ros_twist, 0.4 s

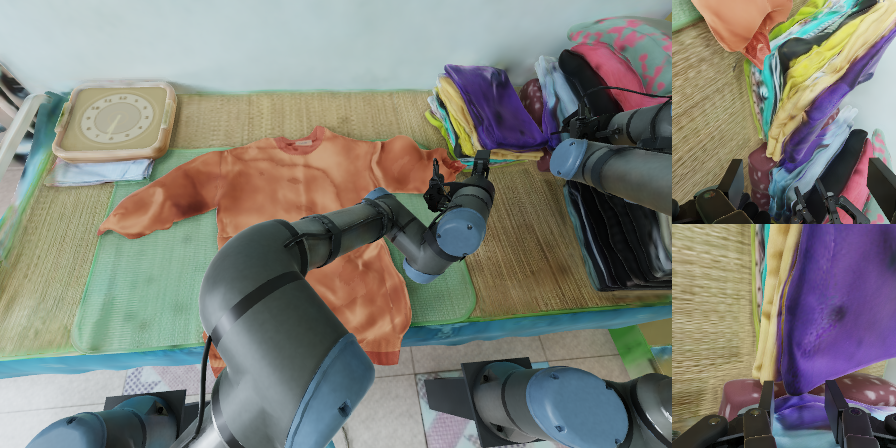R 594 -658 168, 57 2 -82, 81 12 57, 36. L 491 -410 179, 71 -56 -43, 56 9 82, 83. Camera 72 12 781, 45 -7 -89, -9 -100 4

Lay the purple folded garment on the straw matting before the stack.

right_twist: {linear: {x: 0.025, y: -0.005, z: -0.032}, angular: {x: 0.00, y: 0.00, z: 0.00}}
right_gripper: {position: 0.036}
left_twist: {linear: {x: 0.000, y: 0.003, z: 0.003}, angular: {x: 0.00, y: 0.00, z: 0.00}}
left_gripper: {position: 0.082}
